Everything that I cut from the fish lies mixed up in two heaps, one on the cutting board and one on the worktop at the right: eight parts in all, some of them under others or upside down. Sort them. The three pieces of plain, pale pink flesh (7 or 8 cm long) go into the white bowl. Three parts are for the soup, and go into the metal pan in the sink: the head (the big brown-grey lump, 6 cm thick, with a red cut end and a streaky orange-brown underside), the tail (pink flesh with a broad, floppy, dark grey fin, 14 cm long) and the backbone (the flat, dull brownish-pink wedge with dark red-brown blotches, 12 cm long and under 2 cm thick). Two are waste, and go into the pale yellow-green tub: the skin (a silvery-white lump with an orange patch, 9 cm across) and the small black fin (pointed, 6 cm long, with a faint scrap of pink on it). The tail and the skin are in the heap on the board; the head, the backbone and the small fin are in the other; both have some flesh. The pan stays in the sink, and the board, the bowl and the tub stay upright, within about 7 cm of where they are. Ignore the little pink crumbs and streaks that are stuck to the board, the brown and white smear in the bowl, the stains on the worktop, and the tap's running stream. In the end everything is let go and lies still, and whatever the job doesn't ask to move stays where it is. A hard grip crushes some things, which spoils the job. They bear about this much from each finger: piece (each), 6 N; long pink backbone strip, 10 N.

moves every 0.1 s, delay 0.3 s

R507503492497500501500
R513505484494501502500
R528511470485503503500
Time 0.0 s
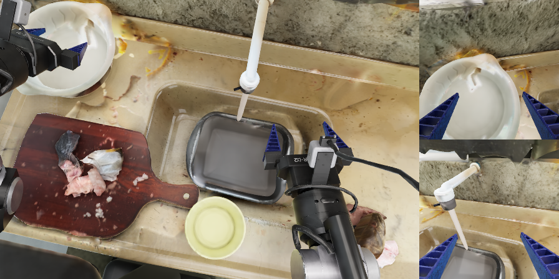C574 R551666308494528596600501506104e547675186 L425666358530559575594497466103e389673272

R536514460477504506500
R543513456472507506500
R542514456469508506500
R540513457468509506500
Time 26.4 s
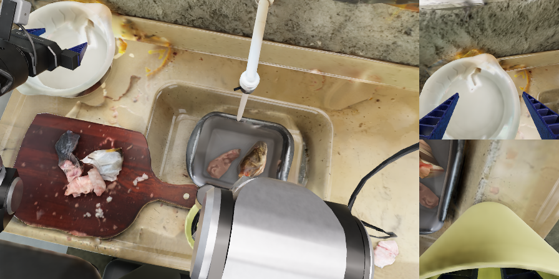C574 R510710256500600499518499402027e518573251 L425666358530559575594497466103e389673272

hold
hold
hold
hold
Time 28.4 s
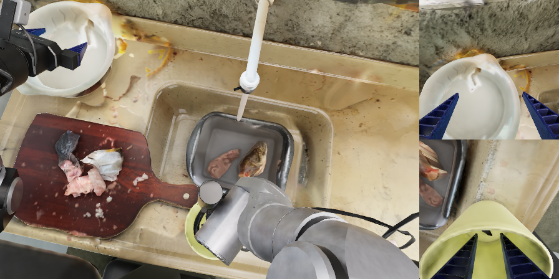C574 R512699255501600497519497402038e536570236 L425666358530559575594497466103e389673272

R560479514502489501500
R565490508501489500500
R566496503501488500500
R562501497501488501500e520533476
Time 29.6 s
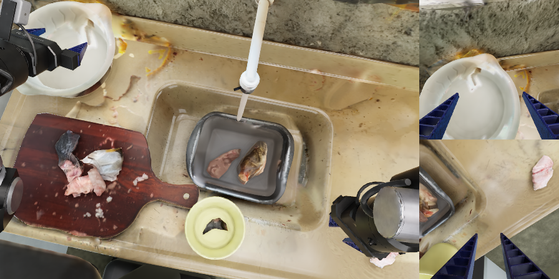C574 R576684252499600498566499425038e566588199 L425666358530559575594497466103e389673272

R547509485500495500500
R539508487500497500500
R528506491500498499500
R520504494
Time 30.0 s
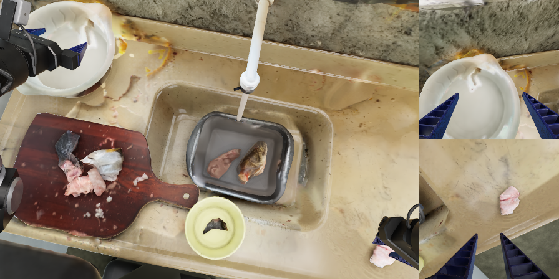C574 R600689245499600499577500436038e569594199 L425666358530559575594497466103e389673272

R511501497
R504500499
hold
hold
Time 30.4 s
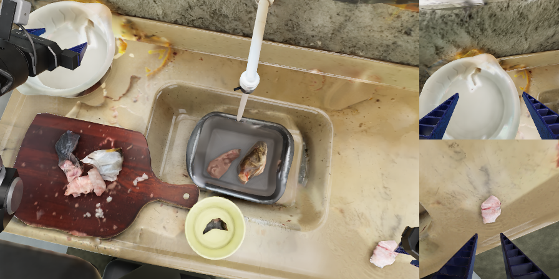C574 R610691241500600499579499438038e571600200 L425666358530559575594497466103e389673272

hold
R501511501500499500525
R501523501500499500525
R501537500500500501514
R502544499
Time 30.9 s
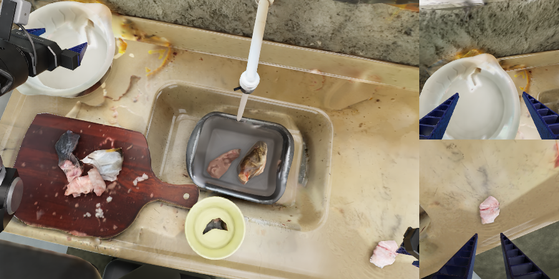C574 R611692241500600499579499439044e571601201 L425666358530559575594497466103e389673272

R501540499
R500532499
R501521499
R500514498
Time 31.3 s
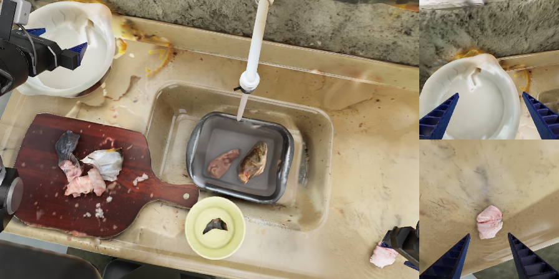C574 R612707242500600499579500439063e573610202 L425666358530559575594497466103e389673272

R501506499
R500502499
hold
hold
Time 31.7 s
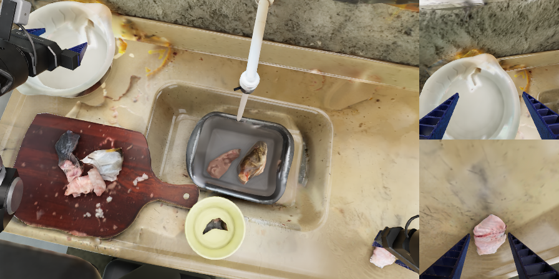C574 R612714242500600499579500439063e574615203 L425666358530559575594497466103e389673272

R501500499500500500482
R501500499500500500482
R500501500500500500489
hold
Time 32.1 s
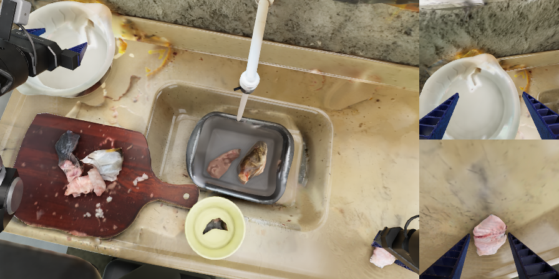C574 R612715242500600499579500439059e574615203 L425666358530559575594497466103e389673272

hold
hold
hold
R500493500
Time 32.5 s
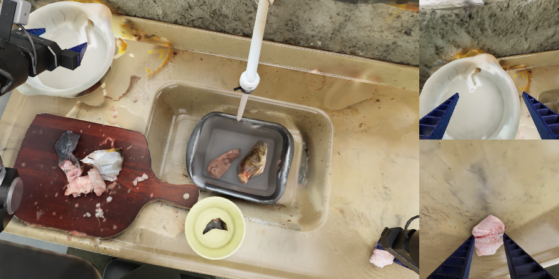C574 R612715242500600499579500439046e574615203 L425666358530559575594497466103e389673272

R500486500
R498475501
R493470502
R489473503
R486480503
R491490502
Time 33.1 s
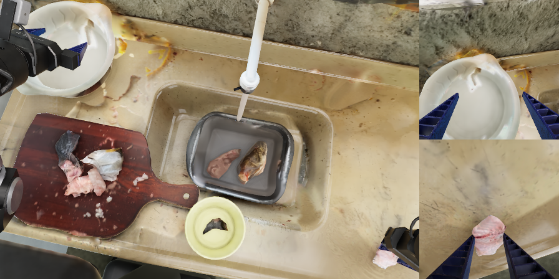C574 R611708242500600499579500439046e574611202 L425666358530559575594497466103e389673272

R497497501
hold
hold
hold
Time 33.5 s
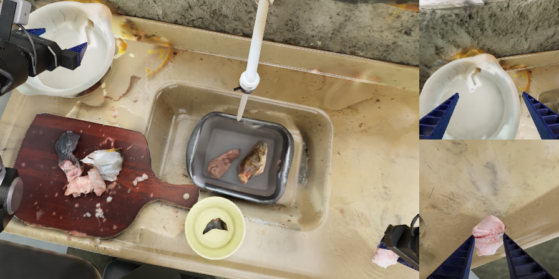C574 R607701243500600499579500439046e572604201 L425666358530559575594497466103e389673272

hold
R491496502
R482495504
R463491507
R449488509
R439486511
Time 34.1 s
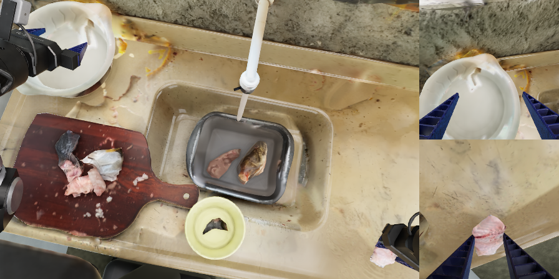C574 R605700244500600500579500438046e571601200 L425666358530559575594497466103e389673272

R436485514500499500500
R434484515
R434484515
R435483514
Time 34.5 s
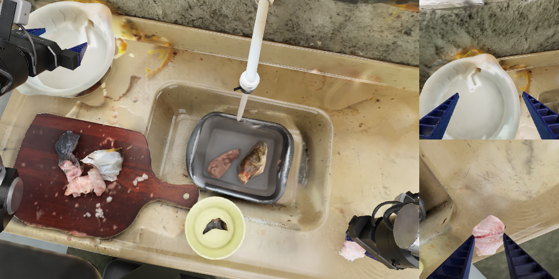C574 R587696247500600499578499437046e568592199 L425666358530559575594497466103e389673272

R435483514500498500500
R435483515
R435484515501499501500e527596531
R433484519503499502500
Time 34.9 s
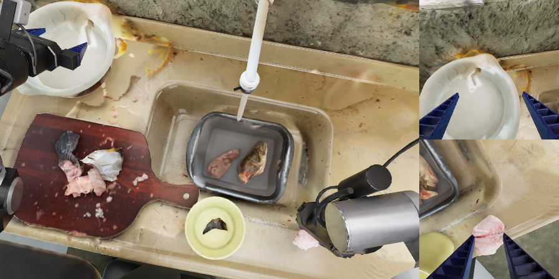C574 R557689253501600498577498436046e567592201 L425666358530559575594497466103e389673272

R433484519503497501500
R435489517502497499500
R435493516e472509570
R435499515e465500565
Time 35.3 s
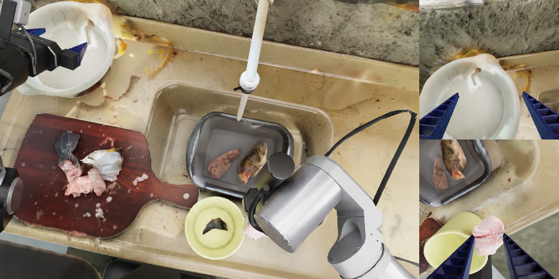C574 R530683259500600498576499435046e573620216 L425666358530559575594497466103e389673272

R436503514500499500500
R435508514
R437511514
R439517513e449495539
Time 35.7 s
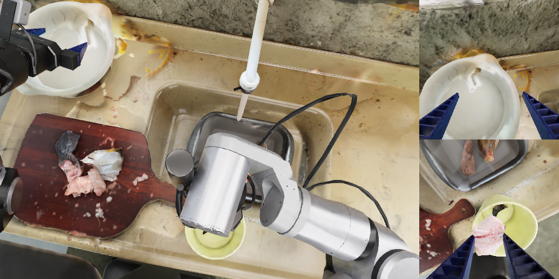C574 R502681265500600499577499436046e561626244 L425666358530559575594497466103e389673272

R440521513501500499500e449491532
R449527512
R455532509
R471535506
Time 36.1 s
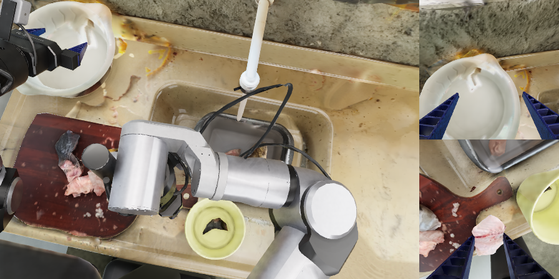C574 R475687271499600499577500436046e540629263 L425666358530559575594497466103e389673272

R484535503e486505504
R495529500e495501501
R500521502
R500512501
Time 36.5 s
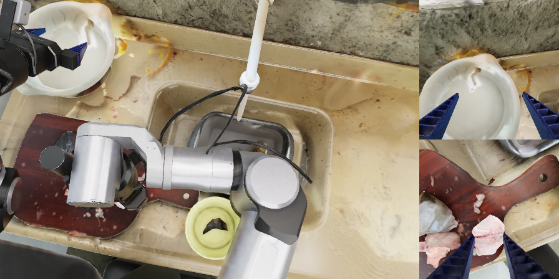C574 R459701274500600500577500436046e525633269 L425666358530559575594497466103e389673272

R500506499
R500502500
hold
hold
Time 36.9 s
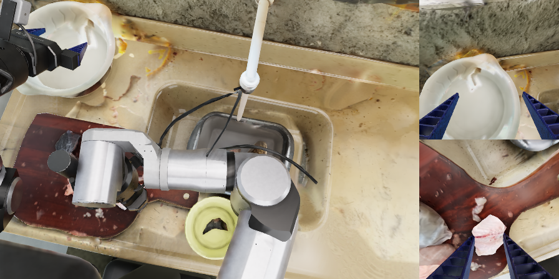C574 R458708274501600500576500436046e524634269 L425666358530559575594497466103e389673272

hold
R500501500500500500512 L500500500500500500460
R500501500500500500512 L500500500500500500460
R500500500500500500507 L500500500500500500475
L500500500500500500494
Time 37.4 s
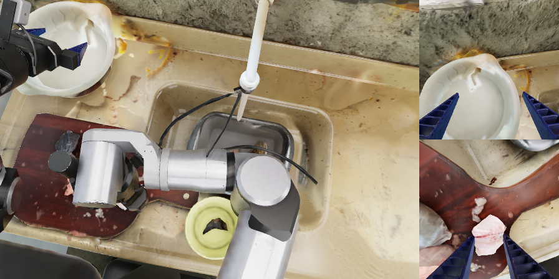C574 R459708274501600500577499436046e524634269 L425666358530559575594497466103e389673272

hold
hold
hold
hold
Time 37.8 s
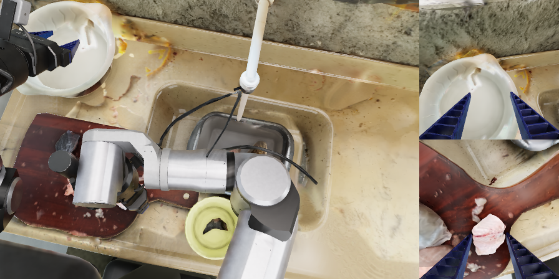C574 R459709274501600500577500436057e524634269 L425666358530559575594497466064e389673272

hold
R500491500
R500482500
R511468502 L509501495
R521458501 L517502489e492499499
R537459501503498499500 L532505475e494502497
R549465500504496499500e544466481 L539507466
R556473499503497499500e550468473 L542510454496503504500
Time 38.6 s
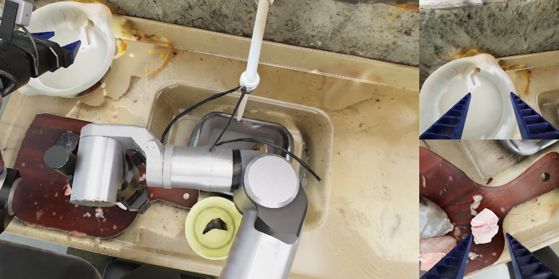C574 R460702274501600499577499436057e526631269 L426666358529559576594497466064e390674272

R558477499504497498500 L537512446491504507500
R560481497504497498500 L529511443486506511500e441413554
R561484496504497498500 L517518437481507518500e455390556
R561487496503497498500 L509520431477508521500e490400543
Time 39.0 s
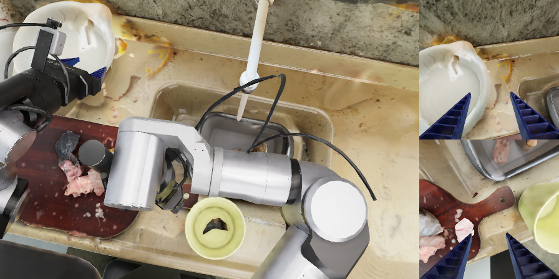C574 R482686274502600503579500439057e545618260 L443669341529563572594497465064e390671273

R561489496503496498500 L505517435476509521500e517427527
R562491497504497498500 L509512441477510517500
R562493497504497498500 L512513442477510514500
R563496496503497498500 L511513445480508511500e531485506
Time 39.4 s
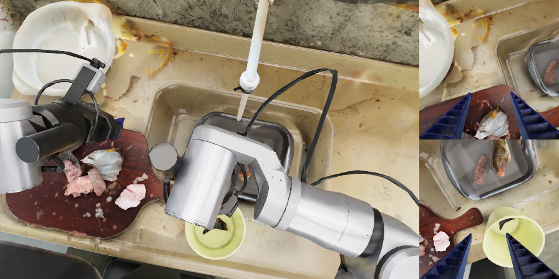C574 R508679272505600509583501444057e563611240 L451676314520586546589504454064e380640290

R563497496503498497500 L510512450483507509500e527490503
R564497496503499497500 L509510458487506507500
R564497496503498498500 L508509465490504505500
R564498495502499498500 L505506475494503503500
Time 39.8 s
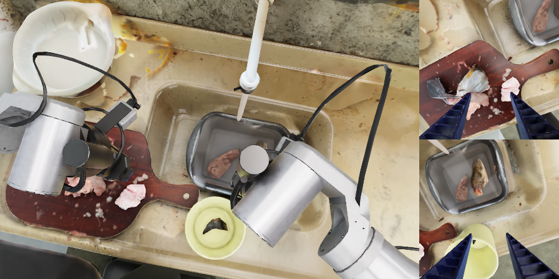C574 R534676271507599515587501451057e571604216 L455682289506599514580504441064e392630294

R564498495502499498500 L503504482496502501500e504485501
R561498496502499498500 L501502490e498478502
R559498496502500498500
R549498496
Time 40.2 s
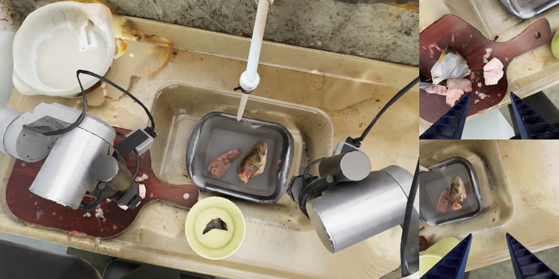C574 R560675270509598520590501456057e569596199 L458685275501600500577500436064e400630294

R542498497501501499500 Le498483500
R532499498 Le497478500
R525499497 L499500502
R513500499
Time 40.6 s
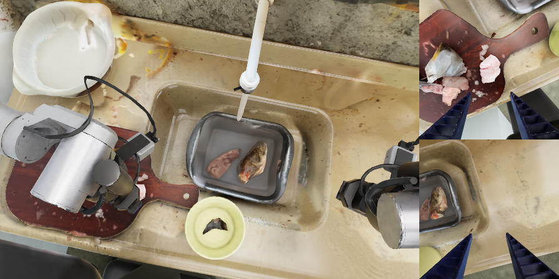C574 R582674269511597522591500458057e568594194 L458686274500600499576499435064e399625294

R503501499 Le500489499
Re498495500 Le500489499
hold
hold
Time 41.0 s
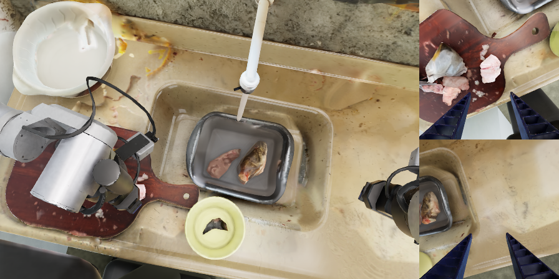C574 R591674269511597523590499457057e568594194 L458686274500600500576500435064e399621294

hold
hold
hold
hold
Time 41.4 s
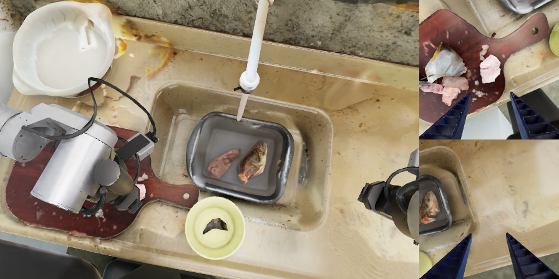C574 R590674268511597522590499457057e568593194 L458686274500600500576500435064e398619294

hold
L500511500
L500522500
L500536498
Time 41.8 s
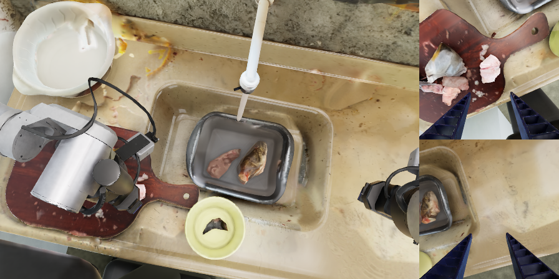C574 R590674268511597522590499457057e568593194 L458686274500600500576500435064e398619294

L501544497e503517500
L499540496e503515500
L498532499
L499522499
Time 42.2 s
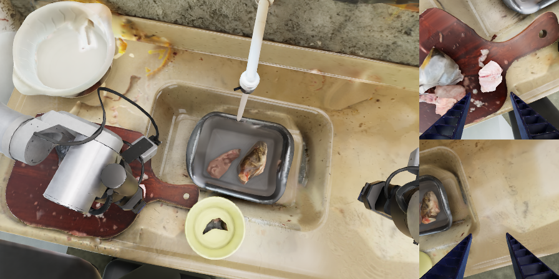C574 R590674268511597522590499457057e568593194 L459696274501600500576499436064e398624294

L500515498
L501507499
L500502499
hold
